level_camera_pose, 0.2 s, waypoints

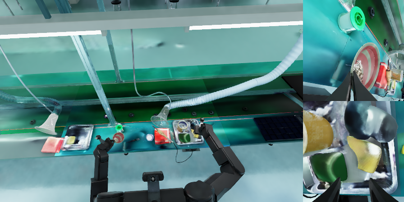R 363 1141 581, -19 95 24, 96 23 -14, 42. L -326 1103 495, 34 64 69, 58 -72 38, 3. Camera 1228, -1 77 63, 100 2 0
R591785395481595524596523486042 L418776374534564569558428538003

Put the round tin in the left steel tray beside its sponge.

R604786400490597522596515478042 L405777372527567569555430546000
